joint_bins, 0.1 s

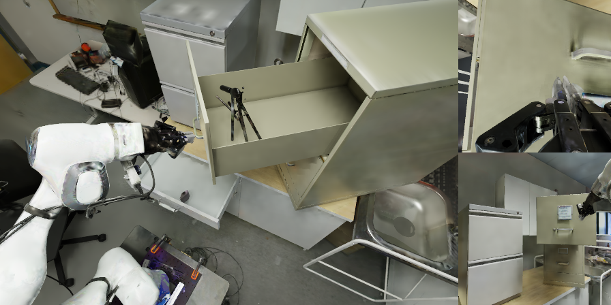R joints -10 -53 9 -124 -17 124 26, 402 -46 598, 77 -38 -52, 43 90 -1, 0. Camera 102 -346 1116, 49 28 -82, 50 -87 0

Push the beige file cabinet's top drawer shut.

128 129 127 128 127 129 128 0
